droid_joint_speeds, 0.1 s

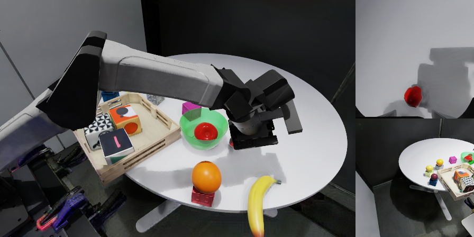R joints -36 150 131 -36 -19 20, 525 -300 88, 64 -7 -77, -61 -65 -45, 57. Camera 126 -430 484, 55 52 -65, 68 -73 0

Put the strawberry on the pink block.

[0.00, 0.01, 0.03, -0.01, 0.00, 0.00, 0.24]
